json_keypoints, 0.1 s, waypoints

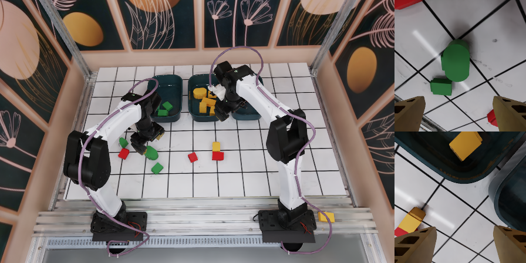R 396 -113 130, 13 2 -99, 63 -77 6, 56. L 276 197 98, -8 0 -100, 78 -62 -6, 67. Camera -162 -2 956, 50 2 -87, -1 -100 -2
{"right": {"points": [380.4, -115.6, 248.6, 371.6, -83.3, 127.3, 419.6, -141.9, 131.9]}, "left": {"points": [285.1, 196.1, 217.8, 309.7, 169.6, 95.4, 241.4, 223.7, 101.0]}}

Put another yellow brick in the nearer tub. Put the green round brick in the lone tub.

{"right": {"points": [337.5, -87.0, 223.8, 333.2, -49.1, 103.8, 346.6, -124.3, 103.9]}, "left": {"points": [285.0, 205.9, 189.0, 310.6, 181.0, 66.3, 242.1, 235.9, 72.4]}}
